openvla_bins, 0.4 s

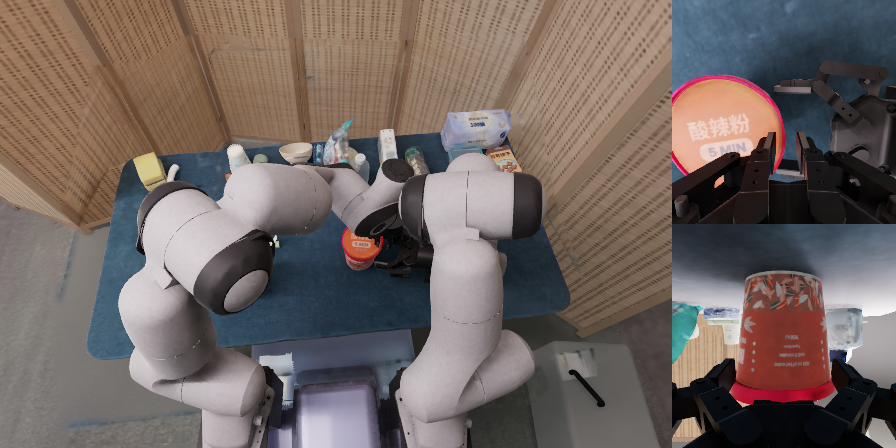R 128 73 1138, -95 -12 30, -26 84 -48, 85. L 131 51 1094, 1 49 87, 96 22 -14, 20. Camera 1117, -1 -49 -87

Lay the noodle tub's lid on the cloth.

128 128 128 128 128 128 255 127 128 128 128 128 128 0
